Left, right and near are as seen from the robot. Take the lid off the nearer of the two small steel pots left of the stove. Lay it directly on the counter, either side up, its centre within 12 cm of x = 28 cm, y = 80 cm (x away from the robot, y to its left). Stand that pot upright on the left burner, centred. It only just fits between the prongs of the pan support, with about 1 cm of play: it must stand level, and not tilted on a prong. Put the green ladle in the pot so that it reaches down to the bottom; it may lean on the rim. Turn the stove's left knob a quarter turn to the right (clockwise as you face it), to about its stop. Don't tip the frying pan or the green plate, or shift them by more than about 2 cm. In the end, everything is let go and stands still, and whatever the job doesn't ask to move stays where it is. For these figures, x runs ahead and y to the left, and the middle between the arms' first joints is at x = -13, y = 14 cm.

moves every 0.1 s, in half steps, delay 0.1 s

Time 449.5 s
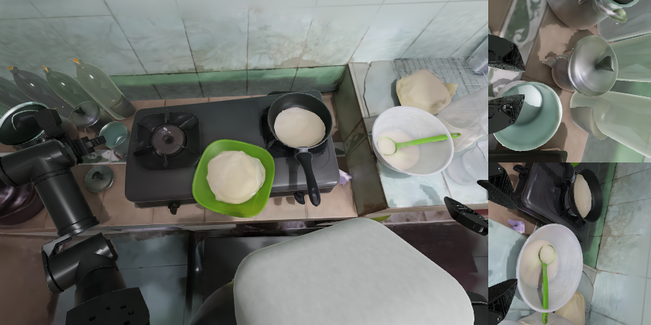C571 R627633279469560574592498540093e615643182 L360701341487581557595495530031e414635242

L491552531
L497546526
L500534522
L501518512500502498470
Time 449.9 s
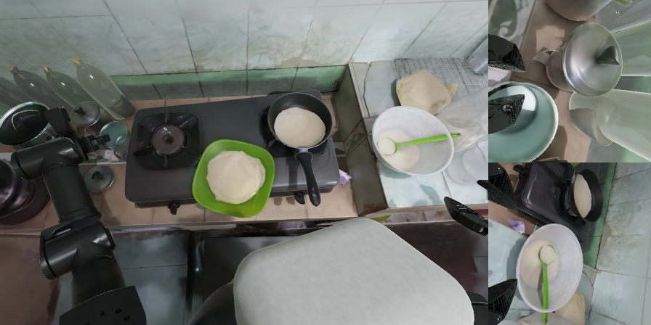C571 R627633279469560574592498540093e615643182 L359709346487582556596495529026e414631247

L504506504500502498470
L500500498500500500479
L498500498500500500494
L498500498500500500494
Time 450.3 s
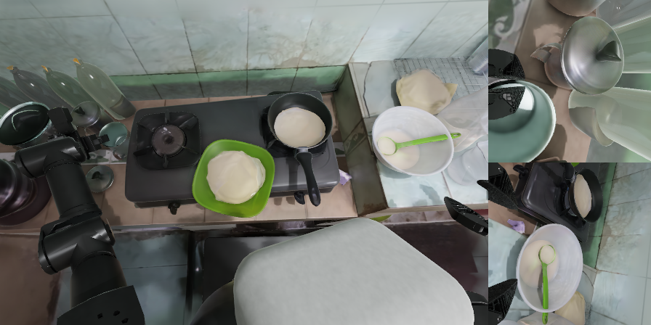C571 R627633279469560574592498540093e615643182 L359709346488581557596495528007e414630249

L498502498498500500494
hold
hold
hold
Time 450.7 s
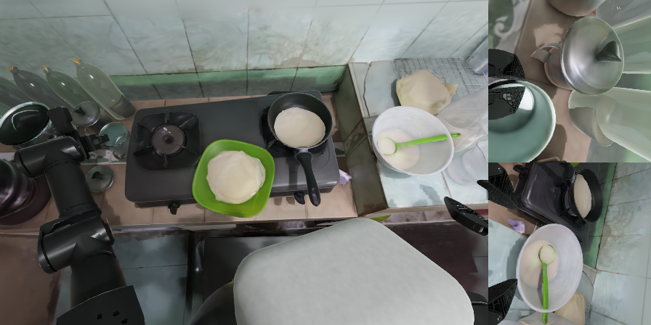C571 R627633279469560574592498540093e615643182 L359709346488582556596495528007e414629249

hold
L500490498
L500480498
L498438498
L498398500
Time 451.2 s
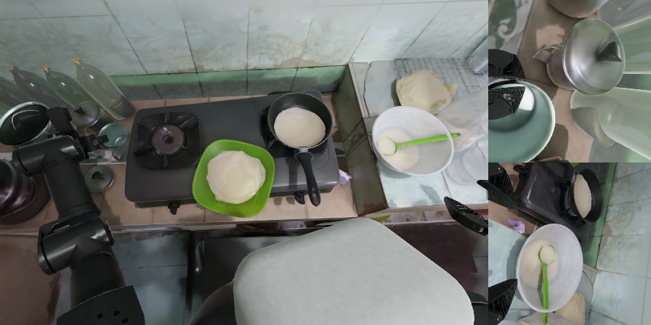C571 R627633279469560574592498540093e615643182 L359706344488584554596495528007e413629248

L495362509506500501494
L499356506506500501494
L499352506506500499494
L499350506
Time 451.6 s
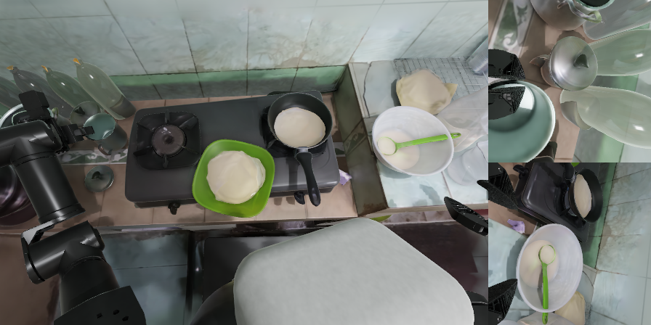C571 R627633279469560574592498540093e615643182 L359680343488583554596495529007e408625246

L506360503
L518372502
L546404495504496502494
L566418477500490502494e449456453
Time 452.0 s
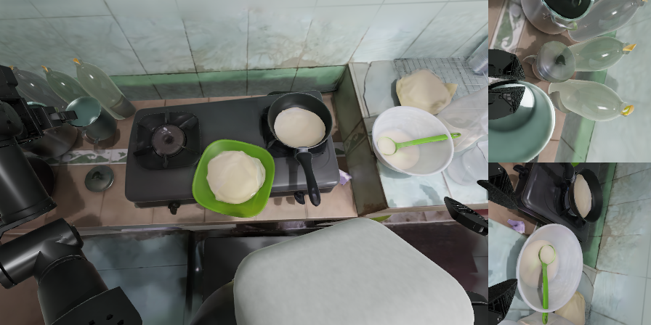C571 R627633279469560574592498540093e615643182 L363660343487582556595495529007e402618244

L611434467500486502494e482510462
L650446457500482500494e506552461
L682452448502478500494e517578448
L705458437502476498494e522588436
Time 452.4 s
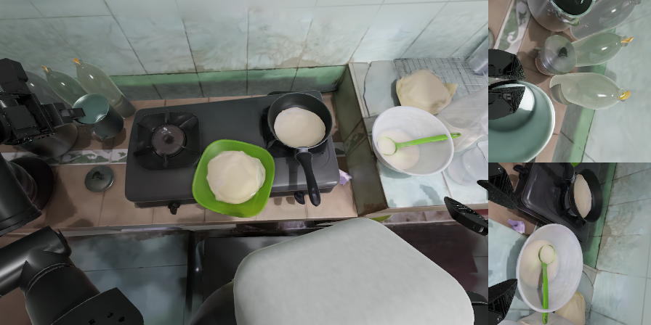C571 R627633279469560574592498540093e615643182 L374656344483581556594497534007e400618240

L723470420497472494494e508574421
L735488402491472491494e483536411
L729518397485476489494e468500423
L700544406483486494494e463468449
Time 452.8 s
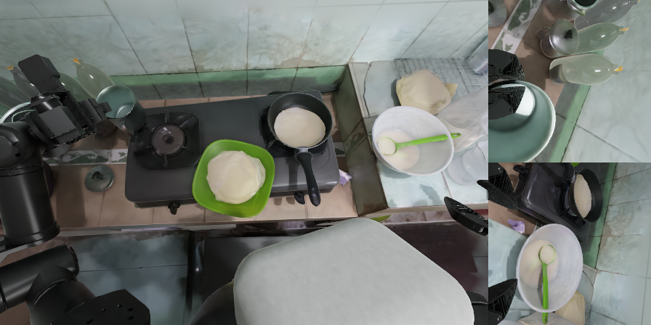C571 R627633279469560574592498540093e615643182 L408651335475580555586493550007e399623231

L621550440488494497494e471466473
L550544473494502501494
L504520496
L502504500e494490499
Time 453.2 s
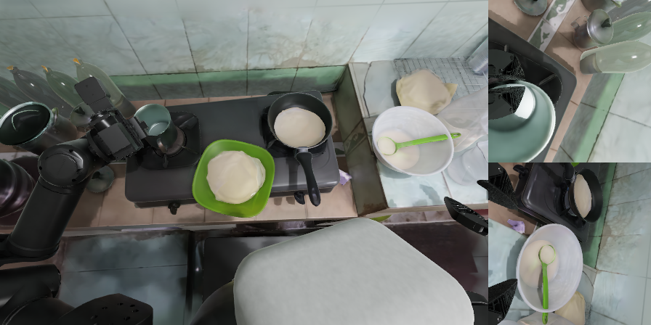C571 R627633279469560574592498540093e615643182 L419658329474582551586495551007e395620226

L502496502e494488501
L502494502
L504494504
L504494504
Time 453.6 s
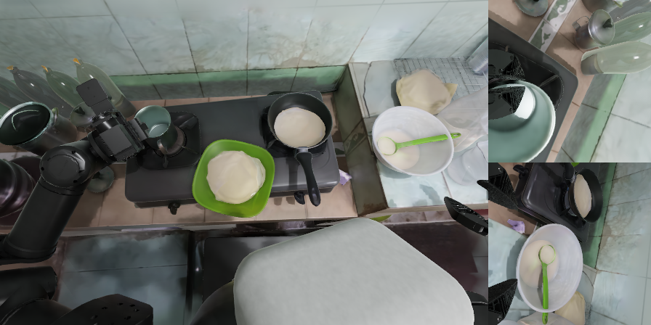C571 R627633279469560574592498540092e615643182 L419658329474582551586496551007e395619226

L504496504
L502498502
hold
hold
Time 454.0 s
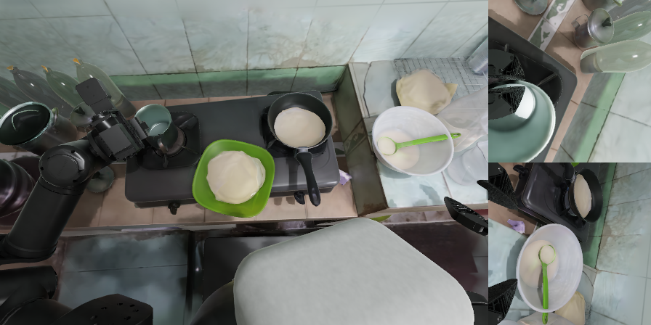C571 R627633279469560574592498540092e615643182 L419658330474582552586495551007e395619226

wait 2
L502508502498500498494
L504516504498500496494
L504528504e490482497
L502536502e487478493
L496536496
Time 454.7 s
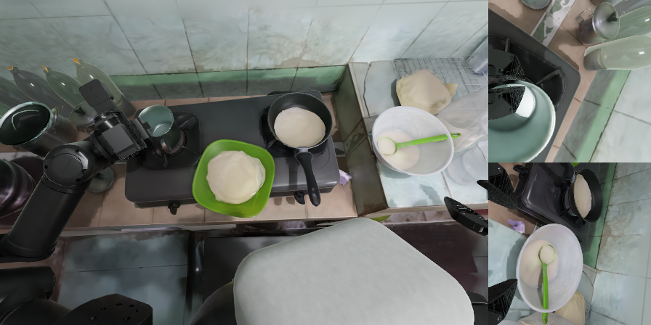C571 R627633279469560574592498540092e615643182 L420663331476583551586493551007e394618226

L500534498
L498526498
L498516498e494486499
L498508500e492482499
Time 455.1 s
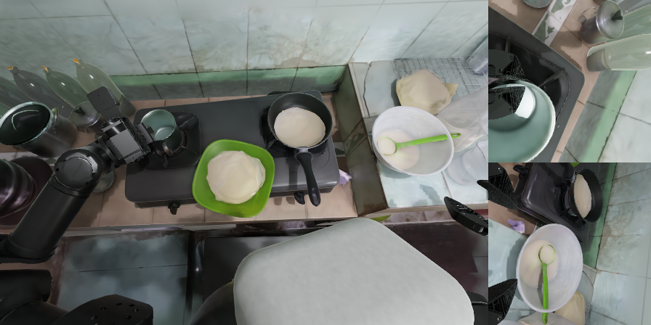C571 R627633279469560574592498540092e615643182 L420667331476583551586493551007e394617225

L498504498
L500504498
L500504498
L500504498
